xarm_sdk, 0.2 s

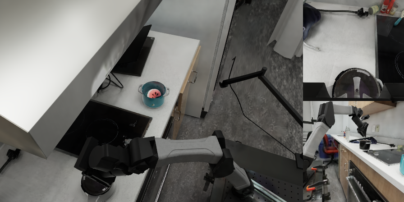R 408 355 128, 71 26 -66, 40 -91 7, 30. Camera 68 515 883, 40 -52 -75, -79 -61 0
arm.set_servo_cartesian([407.6, 354.9, 128.0, 174.0, -48.5, 28.1])
arm.set_gripper_position(345)

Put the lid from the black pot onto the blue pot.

arm.set_servo_cartesian([418.7, 353.7, 121.7, 173.9, -47.6, 28.2])
arm.set_gripper_position(352)
